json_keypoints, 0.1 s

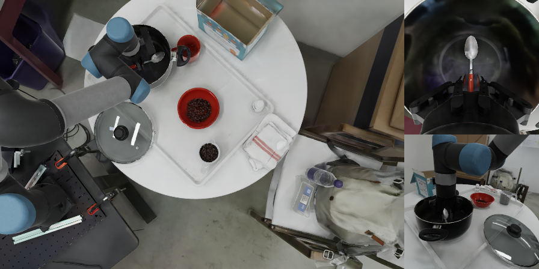R 600 177 62, 0 0 -100, -40 -91 0, 31. Camera 494 -285 1260, 7 7 -100, 71 -70 0
{"arm": {"points": [600.4, 176.9, 181.7, 610.1, 200.0, 61.7, 589.7, 153.7, 61.8]}}

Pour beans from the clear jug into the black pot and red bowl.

{"arm": {"points": [599.9, 175.2, 252.0, 612.2, 202.8, 132.2, 588.6, 149.1, 131.8]}}
